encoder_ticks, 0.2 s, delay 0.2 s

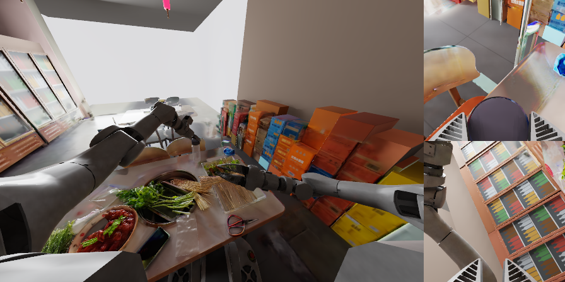R joints -31 -68 -77 -90 160 -65 27, 257 -21 292, 17 97 16, -50 23 -84, 22. L joints 4 18 42 -48 -27 58 -25, 675 130 203, 57 -32 -76, -49 -87 0, 64. Base. Camera -119 26 665, 86 -3 -51, -3 -100 0
1691,1269,1168,1029,3869,1307,2359,22,2091,2251,2525,1506,1744,2703,1761,64,0,0,2048

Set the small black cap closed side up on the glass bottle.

1691,1269,1168,1029,3869,1307,2359,24,2094,2248,2527,1513,1746,2694,1762,60,0,0,2048
